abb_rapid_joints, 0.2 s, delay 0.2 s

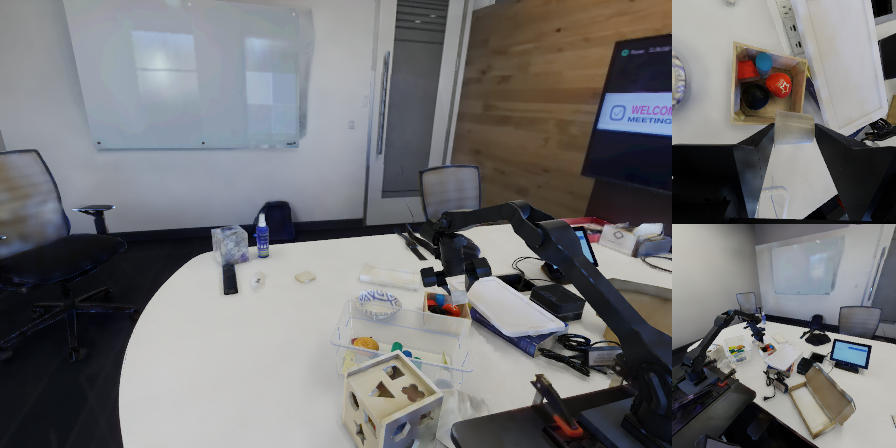R joints 7 151 124 -61 22 28, 511 1 147, 9 -36 -93, -37 -88 30, 41. Camera -228 616 671, 89 -28 -35, -28 -96 4
MoveAbsJ [7.3,150.6,124.1,-60.6,21.7,27.8], vmax, fine, tool0;
g_MoveTo 40.8;

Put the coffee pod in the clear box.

MoveAbsJ [18.3,134.9,104.4,-59.2,17.7,39.2], vmax, fine, tool0;
g_MoveTo 33.5;
